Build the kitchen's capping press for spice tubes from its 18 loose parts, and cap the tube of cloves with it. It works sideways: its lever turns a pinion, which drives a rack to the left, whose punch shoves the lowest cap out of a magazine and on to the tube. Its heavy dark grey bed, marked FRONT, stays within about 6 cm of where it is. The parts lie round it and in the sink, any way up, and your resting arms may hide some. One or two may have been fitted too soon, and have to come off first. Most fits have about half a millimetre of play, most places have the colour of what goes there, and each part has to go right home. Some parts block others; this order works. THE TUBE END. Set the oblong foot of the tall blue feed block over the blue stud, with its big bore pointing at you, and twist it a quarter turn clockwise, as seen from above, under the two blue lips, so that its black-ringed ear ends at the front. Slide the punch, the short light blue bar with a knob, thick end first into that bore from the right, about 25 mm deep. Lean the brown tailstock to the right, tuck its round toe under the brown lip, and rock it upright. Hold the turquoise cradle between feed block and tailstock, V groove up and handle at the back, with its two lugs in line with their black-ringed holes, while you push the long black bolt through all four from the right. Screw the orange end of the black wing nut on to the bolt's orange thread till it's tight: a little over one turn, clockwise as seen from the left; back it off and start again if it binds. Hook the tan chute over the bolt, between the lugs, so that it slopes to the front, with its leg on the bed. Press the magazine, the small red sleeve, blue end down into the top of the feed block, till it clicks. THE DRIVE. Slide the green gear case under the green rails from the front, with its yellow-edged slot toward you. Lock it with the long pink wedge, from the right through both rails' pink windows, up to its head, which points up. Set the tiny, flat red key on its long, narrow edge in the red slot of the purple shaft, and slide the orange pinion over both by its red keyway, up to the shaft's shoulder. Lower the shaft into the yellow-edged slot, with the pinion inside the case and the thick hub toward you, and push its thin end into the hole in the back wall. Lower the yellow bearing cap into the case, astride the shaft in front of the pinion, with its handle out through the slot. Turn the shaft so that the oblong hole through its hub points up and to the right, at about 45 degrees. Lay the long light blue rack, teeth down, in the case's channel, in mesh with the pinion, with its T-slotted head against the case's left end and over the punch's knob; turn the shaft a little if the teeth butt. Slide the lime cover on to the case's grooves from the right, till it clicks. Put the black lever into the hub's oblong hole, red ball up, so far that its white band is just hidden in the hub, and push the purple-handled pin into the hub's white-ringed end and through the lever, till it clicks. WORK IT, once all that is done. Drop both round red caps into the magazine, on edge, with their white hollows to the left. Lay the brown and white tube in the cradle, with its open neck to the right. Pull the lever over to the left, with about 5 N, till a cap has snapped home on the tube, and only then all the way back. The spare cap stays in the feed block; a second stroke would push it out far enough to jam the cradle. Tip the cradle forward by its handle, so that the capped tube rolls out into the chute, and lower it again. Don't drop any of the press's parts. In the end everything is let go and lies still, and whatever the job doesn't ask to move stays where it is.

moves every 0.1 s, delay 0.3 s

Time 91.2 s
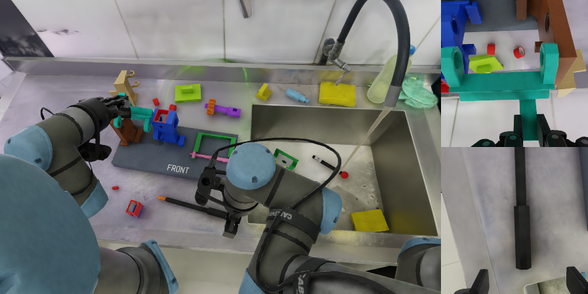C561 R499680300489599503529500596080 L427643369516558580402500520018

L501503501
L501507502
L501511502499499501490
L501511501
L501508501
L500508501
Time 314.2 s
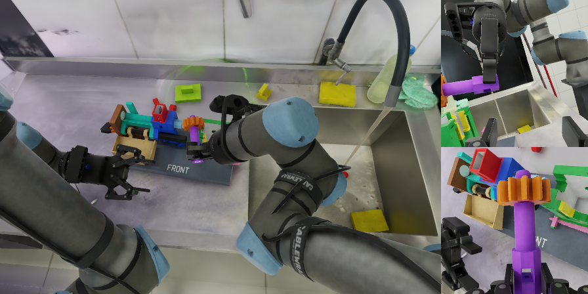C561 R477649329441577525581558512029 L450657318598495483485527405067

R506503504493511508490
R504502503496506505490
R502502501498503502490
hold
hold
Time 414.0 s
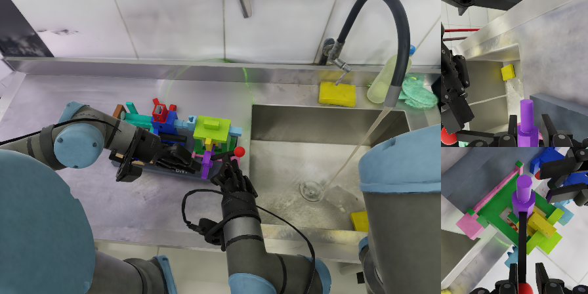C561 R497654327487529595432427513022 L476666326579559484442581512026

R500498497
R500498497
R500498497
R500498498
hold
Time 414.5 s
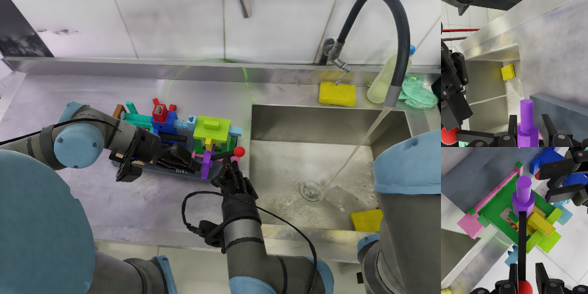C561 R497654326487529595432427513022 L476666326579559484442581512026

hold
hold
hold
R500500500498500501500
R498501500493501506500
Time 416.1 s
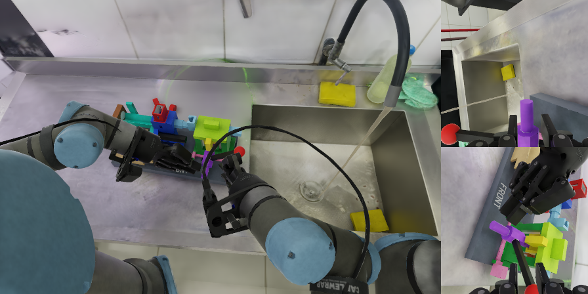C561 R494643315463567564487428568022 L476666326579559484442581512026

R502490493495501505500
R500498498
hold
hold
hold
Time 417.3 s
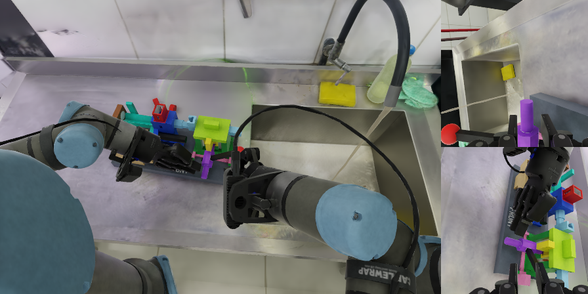C561 R497635310454575547503448586022 L476666326579559484442581512026

R516509538471510501500
R516506538473510503500
R516503532479509505500
R511501522486506504500
R506500510494503502500
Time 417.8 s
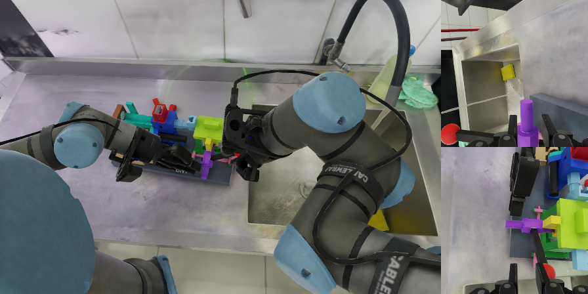C561 R502640325461591516514488598022 L476666326579559484442581512026

R501499503
hold
hold
hold
R499500500500500500526
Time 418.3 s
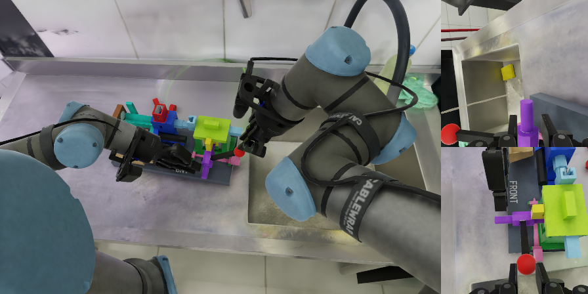C561 R505640330459591508520501598022 L476666326579559484442581512026

R499502500500500500526
R500503500500500500524
R500504501500500500510
R501504500
R500504500
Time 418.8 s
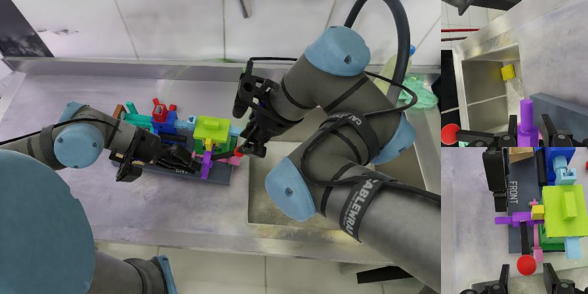C561 R505640330459591508520501598048 L476666326579559484442581512026

R501504500
R500504500
R501505500
R501505500
R501505500
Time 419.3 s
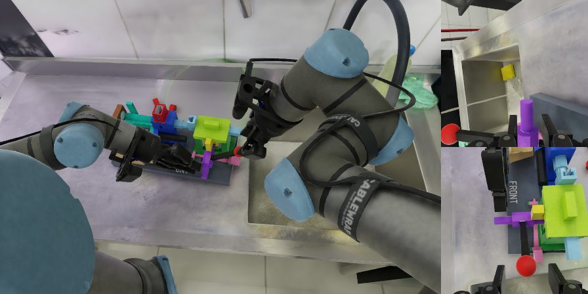C561 R505641331459591508520501598048 L476666326579559484442581512026

R501504500
R501504500
R501503500
R500502499
hold
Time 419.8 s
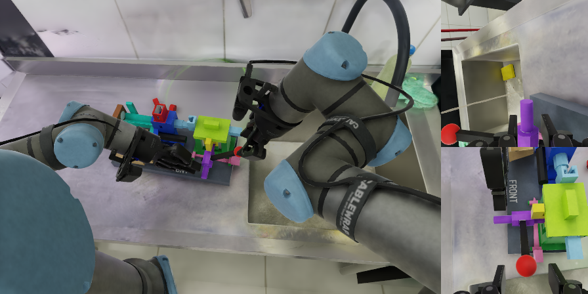C561 R505642331459591508520501598048 L476666326579559484442581512026

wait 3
L498497503500501502500
L490490513501503510500
L481476527503505520500
L473460541505505530500
L471441550509502535500
L472425554512497536500
L477416550515494532500
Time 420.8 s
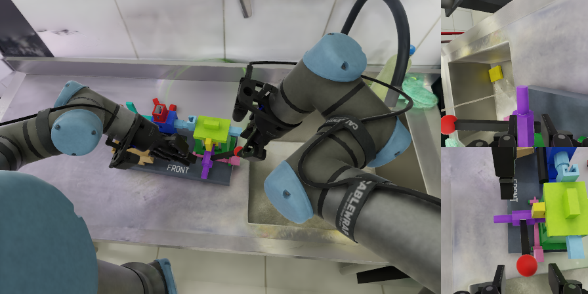C561 R505643330459591508520501598048 L470658334565574483428567517026

L484422540514493524500
L492444524511495515500
L497473511506497507500
L500493502
hold
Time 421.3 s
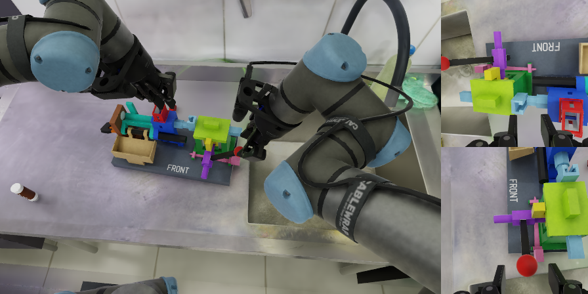C561 R505643330459591508520501598048 L461626354526597503405525520026

hold
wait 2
L497505506499498500500
L489518523497493502500
L477537547495485505500
L467558567494478508500
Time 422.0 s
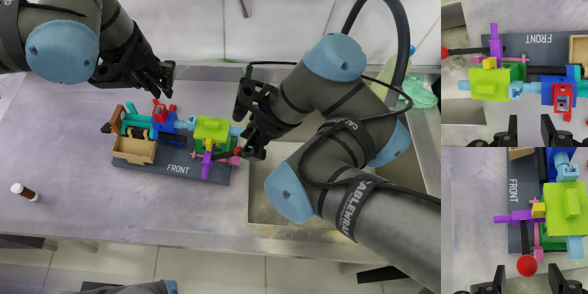C561 R505643330459591508520501598048 L461624355524597505404523519026

L460576577493472510500
L457589577493470510500
L458595571494470510500
L462592558496474509500
L470579542498479508500
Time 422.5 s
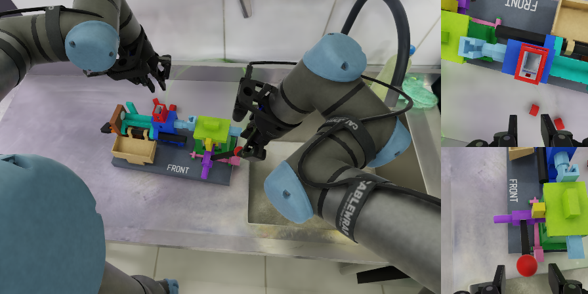C561 R505643330459591508520501598048 L447650383511599502402511484026

L480553525499486506500
L491524511499493503500
L497506504
hold
hold
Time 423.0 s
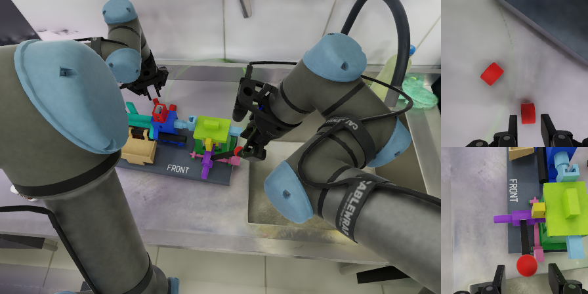C561 R505643330459591508520501598048 L435681400500600500410500456026

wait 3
L500505500500500500506
L500510500500499500506
L500511500500499500505
L500511499
L500510499
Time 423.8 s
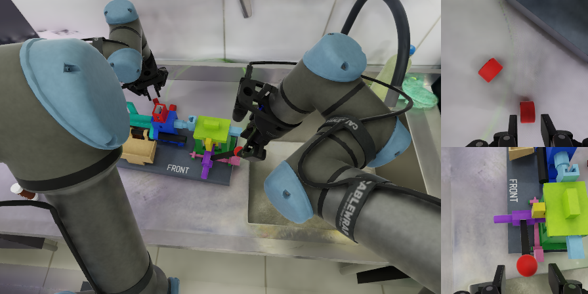C561 R505643330459591508520501598048 L435682401500600500411500455032

L500509499
L500506499
L500504499
L500504499
L500504499
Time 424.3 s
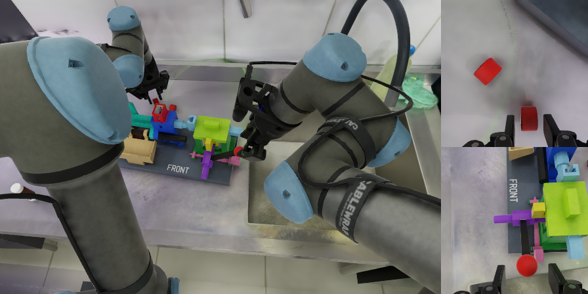C561 R505643330459591508520501598048 L435686401500600500411500455032

L500502499500500500468
L500501499500500500468
L500501499500500500469
L500500500500500500483
L500500500500500500484
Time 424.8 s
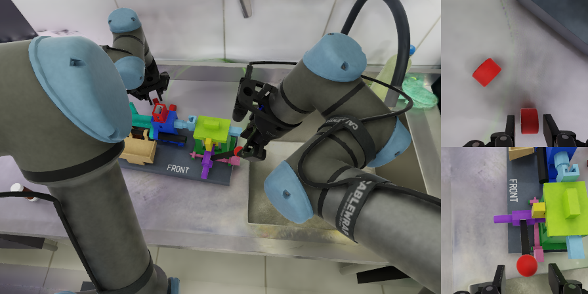C561 R505643330459591508520501598048 L435687401500600500411500455017

L500500499500500500484
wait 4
L500494500
L500488500
L500488500
L500486501
L500485501
L500486501
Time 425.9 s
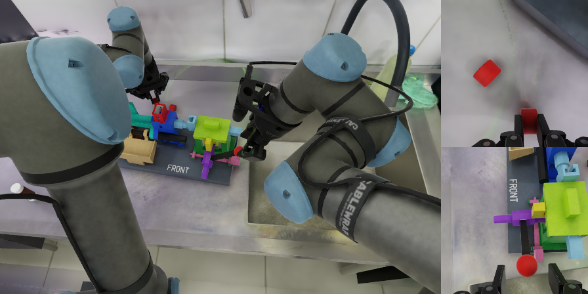C561 R505643330459591508520501598048 L435684400500600499411500455017

L500492501
L500497501
L500498501
L500498501
L500498501
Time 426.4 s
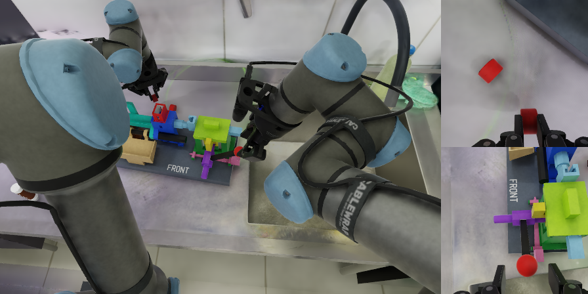C561 R505643330459591508520501598048 L435681400500600500411500455016

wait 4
L502489495500503500490
L509462482500512500490
L517428463500524500490
L524407444500532500490
L525405433500535500490
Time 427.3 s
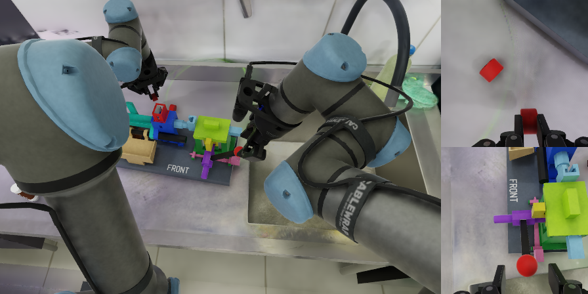C561 R505643330459591508520501598048 L436676399500600500409500459016

L522420434500531500490
L515448451500522500490
L507477476500510500490
L502496493
hold
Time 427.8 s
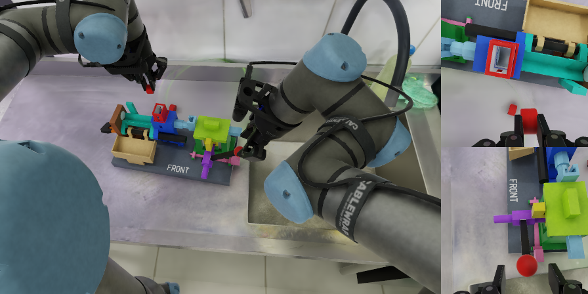C561 R505643330459591508520501598048 L445638373500600500400500505016

L500502499
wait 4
L506501490500504500490
L517502470500511500490
L521501461500514500490
L514500474501509500490
L504499493
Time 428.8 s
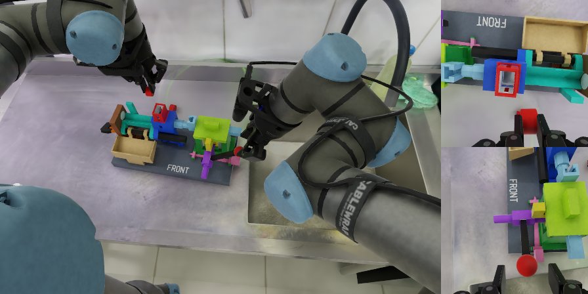C561 R505643330459591508520501598048 L448638367500600500401500512016

hold
hold
hold
L500501500
L500503500
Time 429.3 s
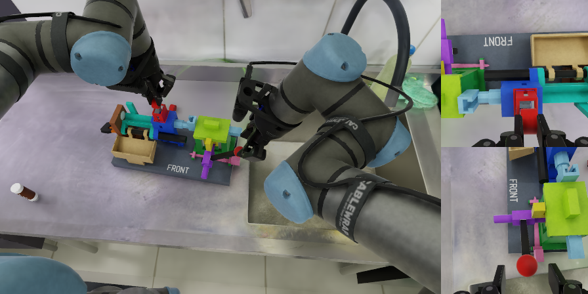C561 R505643330459591508520501598048 L451638361500600500402500519016

L500505500
L500506500
L500506500501501500490
L500506500
L500504500
L500503500
L500503500
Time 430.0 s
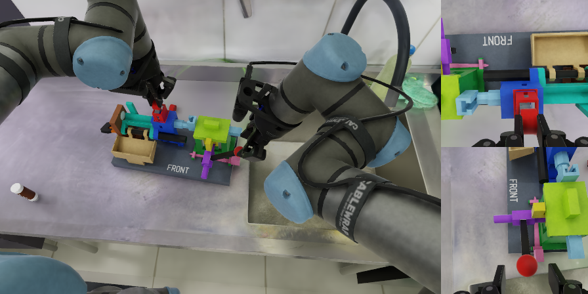C561 R505643330459591508520501598048 L451640361500600502402499520016

L500504500
L500504500
L500504500
L500504500
L500504501
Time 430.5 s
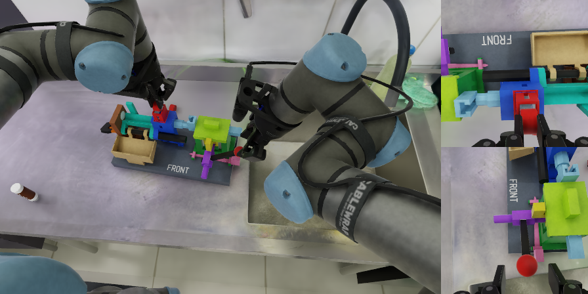C561 R505643330459591508520501598048 L451641361500600502402499520016

L500504500
L500503500
L500503500
L500503500
L500504500
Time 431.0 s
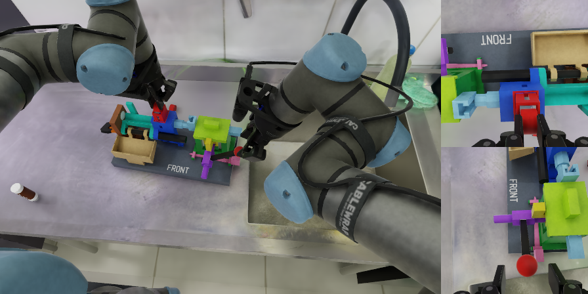C561 R505643330459591508520501598048 L451642361500600502402499520016

L500504500
L500503500
L500503500
hold
hold
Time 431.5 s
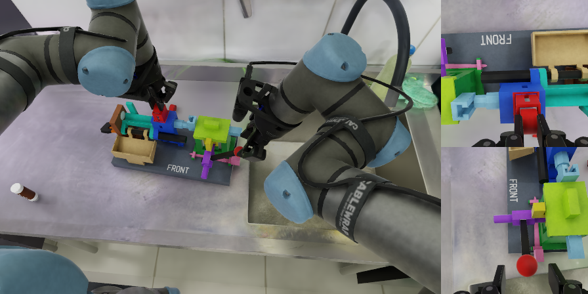C561 R505643330459591508520501598048 L451643361500600502402499520016

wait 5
L500500500500500500514
L500500500500500500508
L500500500500500500508
hold
hold
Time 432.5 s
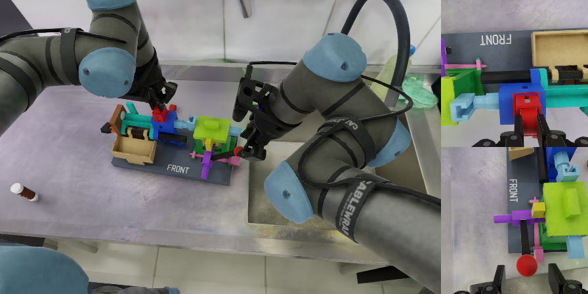C561 R505643330459591508520501598048 L451644361500600502402499520023

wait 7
L500494500
L500489500
L500483500
L500482500
L500481500
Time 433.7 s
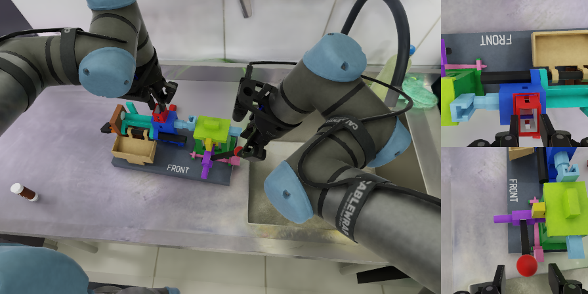C561 R505643330459591508520501598048 L451643361500600501402500520024

L500482500
L500482501
L500482501
L500481501
L500483500
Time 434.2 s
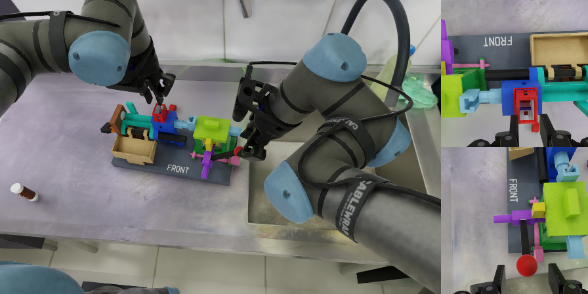C561 R505643330459591508520501598048 L451636361500600501402500520024

L500483500
L500484500
L500488500
L500494500
L500497500
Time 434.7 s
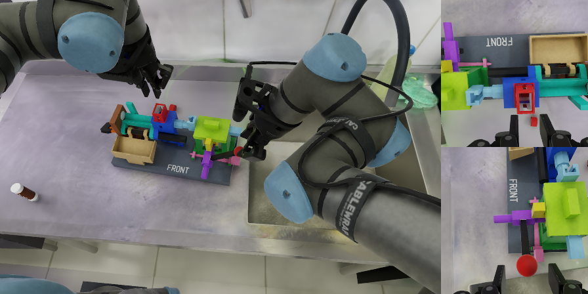C561 R505643330459591508520501598048 L451629361500600501402500520024

L500498500
hold
hold
hold
L500500501500499500500
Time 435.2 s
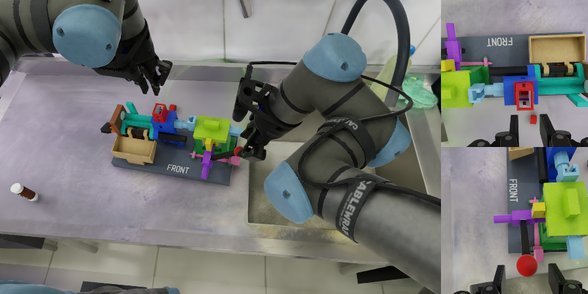C561 R505643330459591508520501598048 L451627361500600502402499520024

L500503504500496500500
L500508509499492500500
L499514514499487500500
L499518517499483500500
L499522520500480500500
L499526523500477500500
L498530525500474500500
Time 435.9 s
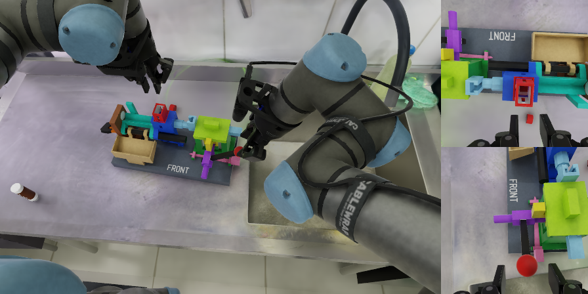C561 R505643330459591508520501598048 L451631365500600501400500506024

L498533525499472500500
L498536526499471500500
L499537526499470500500
L499539525500469500500
L499539524500469500500
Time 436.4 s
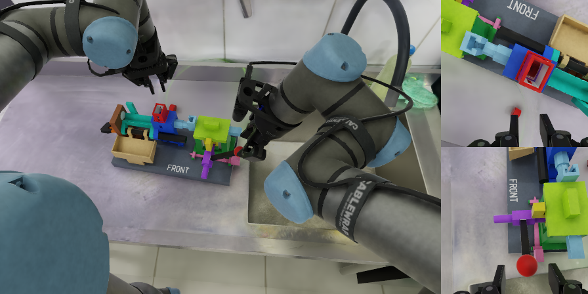C561 R505643330459591508520501598048 L451644375500600500406500466024

L499540522500470500500
L499540520499472500500
L499538518499473500500
L499535517500475500500
L499532514500477500500
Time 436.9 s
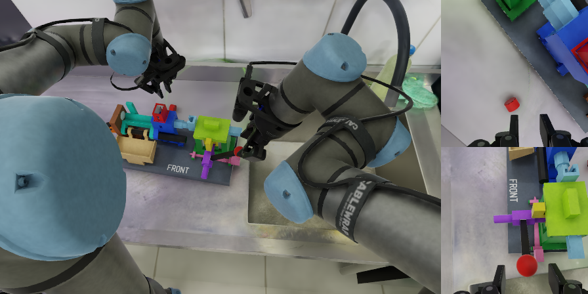C561 R505643330459591508520501598048 L450659385500600500429500430024

L499529511500480500500
L499524508500484500500
L499518506500488500500
L500512504500493500500
L500507501499497500500
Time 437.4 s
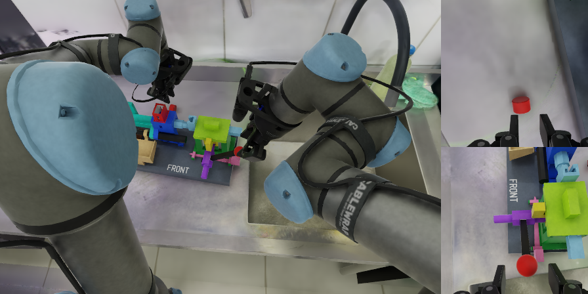C561 R505643330459591508520501598048 L450675392500600500461500408024

L500502501
hold
hold
L500502499
L500502499
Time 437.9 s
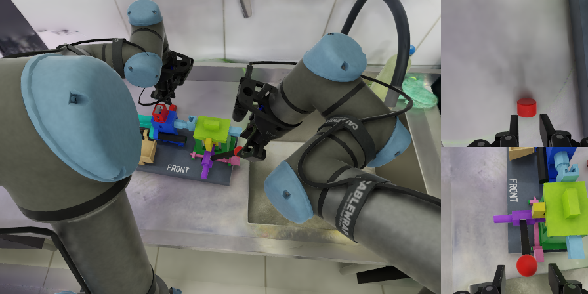C561 R505643330459591508520501598048 L450677393500600500466500406024

hold
L500502500500500500512
L500503500500500500512
L500504500500500500511
L500504499
L500503499
L500503500
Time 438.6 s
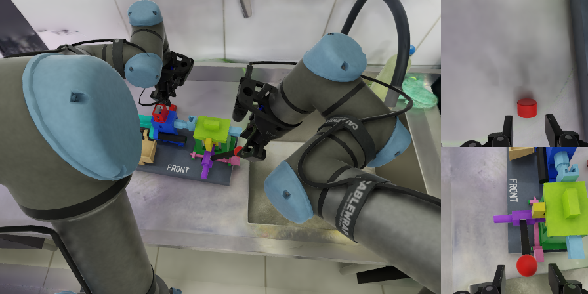C561 R505643330459591508520501598048 L450678393500600500466500406036

L500503500
L500503500
L500502500
L500503500
L500503500
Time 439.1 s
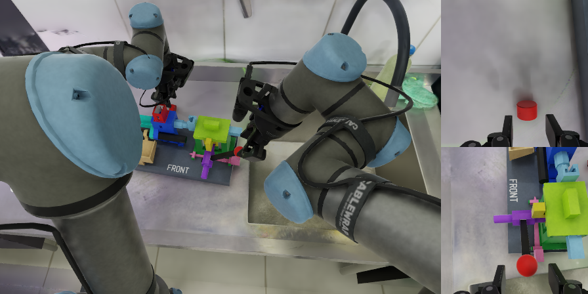C561 R505643330459591508520501598048 L450679393500600500466500406036

L500503499
L500502499
hold
hold
hold
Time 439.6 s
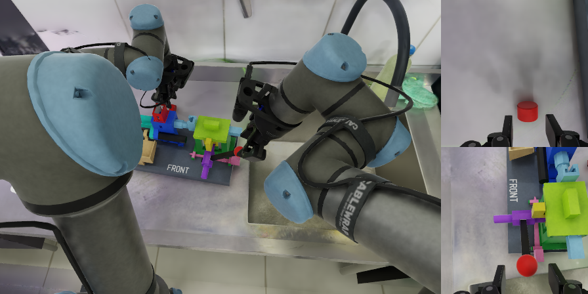C561 R505643330459591508520501598048 L450680393500600500466500406036

hold
L500506500
L500511500
L500513500
L500512500
L500511500
L500511500
L500506500
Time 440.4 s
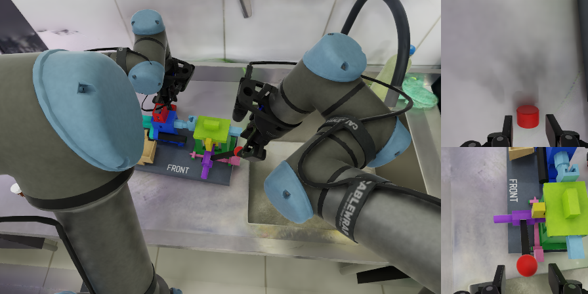C561 R505643330459591508520501598048 L450684393500600500466500406036

L500504500
L500503500
L500504500
L500503500
L500502500500500500464
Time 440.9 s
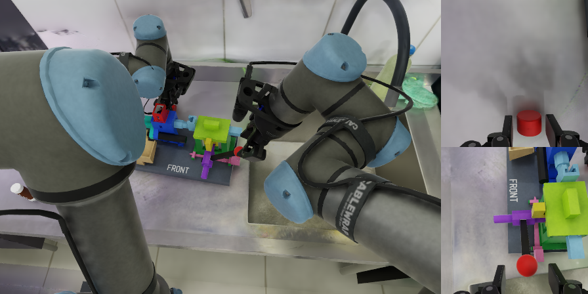C561 R505643330459591508520501598048 L450687393500600500466500406036

L500501500500500500464
L500500500500500500465
L500500500500500500475
L500500500500500500475
L500500500500500500475
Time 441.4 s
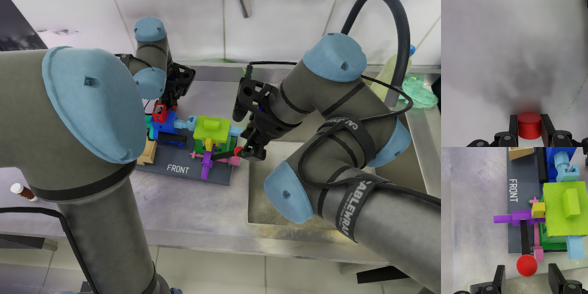C561 R505643330459591508520501598048 L450688393500600500466500406025

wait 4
L500494500
L500488500
L500487500
L500485501
L500484501
L500486502
L500492502
L500497501
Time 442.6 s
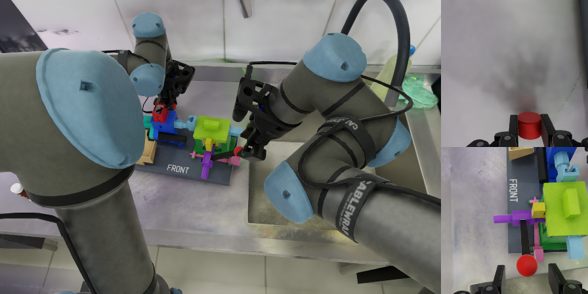C561 R505643330459591508520501598048 L450684393500600499466499406025

L500497501
L500497501
hold
hold
hold
hold
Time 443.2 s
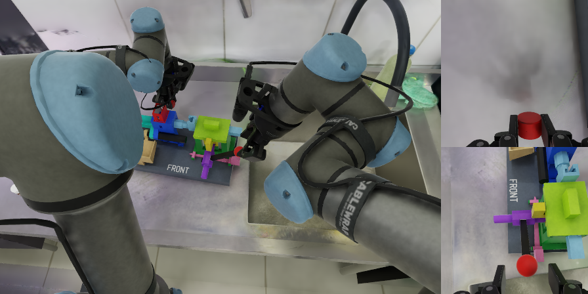C561 R505643330459591508520501598048 L450682393500600499466499406025

hold
L500486496500499500490
L501452485501496500490
L502411467501493501490
L503388450501491501490
L503395443501492501490
L502426455501494501490
L501467477
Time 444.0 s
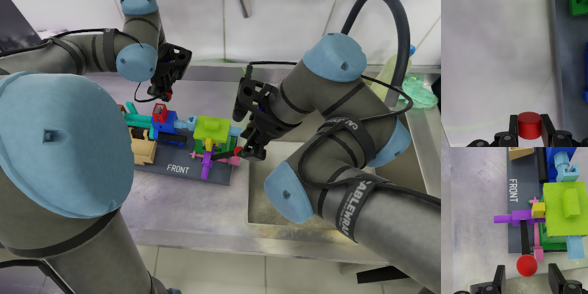C561 R505643330459591508520501598048 L450661386499600500471500404025

L500493493
hold
hold
hold
L500503488
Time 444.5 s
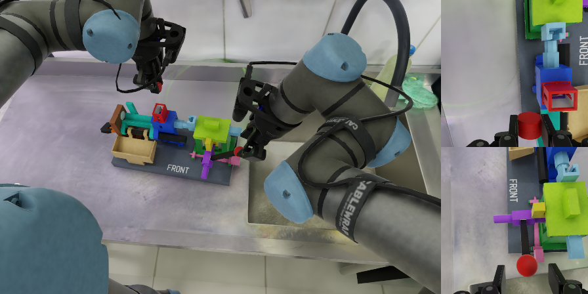C561 R505643330459591508520501598048 L451637372498600501478501403025

L501506466500498500490
L502507456
L501504471
L501502491
hold
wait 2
